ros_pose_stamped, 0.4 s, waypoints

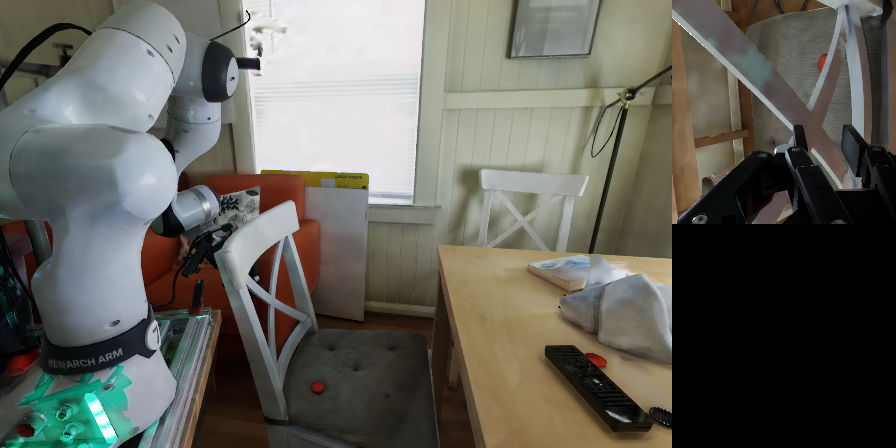R 170 419 -39, 62 -49 -62, -55 29 -78, 33. Camera 233 -433 419, 18 93 -31, 98 -19 -1
pose: {position: {x: 0.1702, y: 0.4191, z: -0.0394}, orientation: {x: -0.436, y: 0.786, z: -0.403, w: 0.170}}
gripper: {position: 0.0329}

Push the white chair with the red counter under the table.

pose: {position: {x: 0.1741, y: 0.4205, z: -0.0387}, orientation: {x: -0.430, y: 0.780, z: -0.417, w: 0.182}}
gripper: {position: 0.0327}
